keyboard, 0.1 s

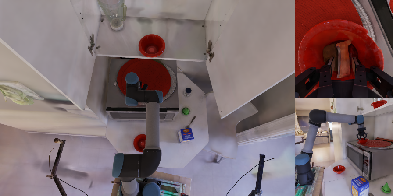R -76 1242 530, 6 99 11, -49 12 -86, 36. Camera 1596, 0 93 36, 100 0 0

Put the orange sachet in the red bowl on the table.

> f1
